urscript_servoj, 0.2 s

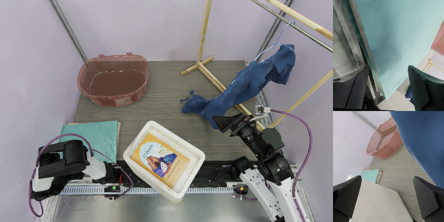R joints 23 14 40 -29 -6 46, 163 -187 303, 87 49 -5, 30 -62 -72, 89. L joints 109 91 39 -58 45 27, 62 458 40, 75 0 -66, 66 0 75, 61. Camera -171 22 956, 49 1 -87, -1 -100 -2
servoj([0.4036, 0.2446, 0.6997, -0.5103, -0.1084, 0.8111]) # right
rq_move(0) # right
servoj([1.9081, 1.5929, 0.6808, -1.0144, 0.7864, 0.4762]) # left
rq_move(81) # left

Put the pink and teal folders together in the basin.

servoj([1.9090, 1.5903, 0.6805, -1.0276, 0.7900, 0.4798]) # left
rq_move(78) # left
